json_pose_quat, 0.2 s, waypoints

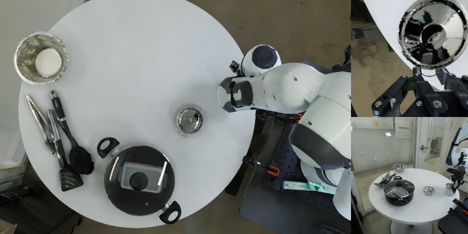R 346 -193 67, -1 0 -100, 99 -14 -1, 33. Camera 486 94 1393, 3 -4 -100, -93 -38 -1
{"arm": {"position": [0.346, -0.193, 0.067], "rotation": [0.001, -0.754, -0.657, 0.004], "gripper": 0.033}}

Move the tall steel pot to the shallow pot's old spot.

{"arm": {"position": [0.356, -0.200, 0.052], "rotation": [-0.001, -0.756, -0.655, 0.001], "gripper": 0.000}}
